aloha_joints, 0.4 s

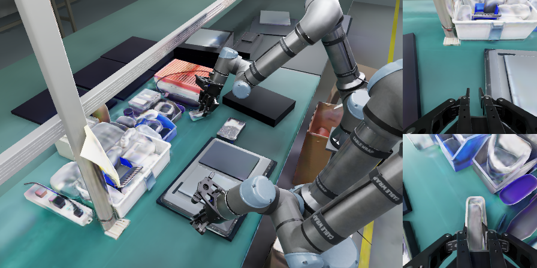R joints -76 -122 -107 -20 108 -39, 656 -236 29, 25 38 -89, 83 -55 0, 34. L joints -54 -71 -162 -6 70 30, 383 349 94, 59 0 -81, 0 -100 0, 22. Camera 108 835 936, 35 -67 -66, -89 -45 -1
[-0.941, -1.246, -2.833, -0.106, 1.219, 0.529, 0.25, -1.323, -2.136, -1.869, -0.358, 1.880, -0.685, 0.39]

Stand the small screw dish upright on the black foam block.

[-0.941, -1.246, -2.833, -0.106, 1.219, 0.529, 0.26, -1.291, -1.916, -1.954, -0.443, 1.820, -0.523, 0.00]
